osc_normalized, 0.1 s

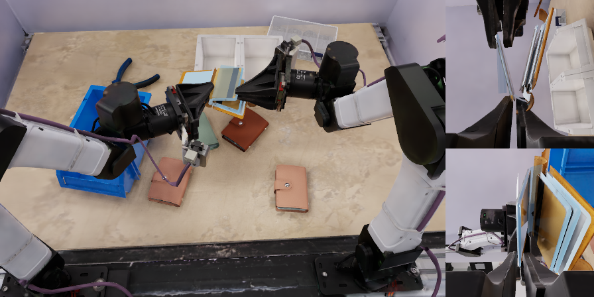R 326 -73 201, 19 98 0, -1 0 -100, 6. L 337 -4 191, 38 -92 -6, -2 5 -100, 3. Camera -119 -15 702, 53 -2 -85, -4 -100 0

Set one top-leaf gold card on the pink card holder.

[0.000, 0.000, 0.000, 0.000, 0.000, 0.000, 1.00, 0.003, 0.002, 0.000, 0.000, 0.000, 0.000, 1.00]
